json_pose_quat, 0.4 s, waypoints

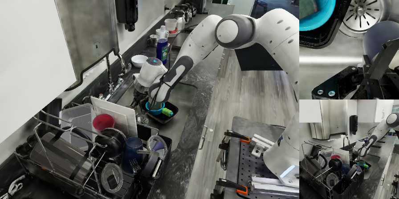R 719 -161 -59, 35 2 -93, -3 100 1, 7. Camera 308 590 705, 29 -71 -63, -92 -38 0
{"arm": {"position": [0.719, -0.161, -0.059], "rotation": [0.180, -0.014, 0.983, 0.010], "gripper": 0.007}}

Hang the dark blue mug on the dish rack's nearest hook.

{"arm": {"position": [0.605, -0.140, 0.059], "rotation": [0.136, -0.013, 0.991, 0.007], "gripper": 0.000}}
